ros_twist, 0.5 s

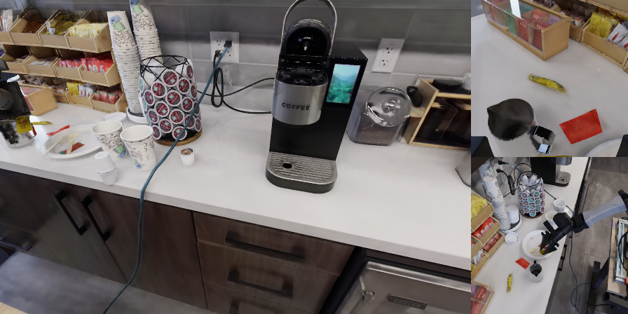R 500 280 126, 58 69 -43, 76 -64 1, 32. Camera 70 -580 453, 77 24 -59, 30 -95 0

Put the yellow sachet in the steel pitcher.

twist: {linear: {x: 0.030, y: 0.107, z: 0.094}, angular: {x: 0.44, y: -0.47, z: -0.26}}
gripper: {position: 0.026}
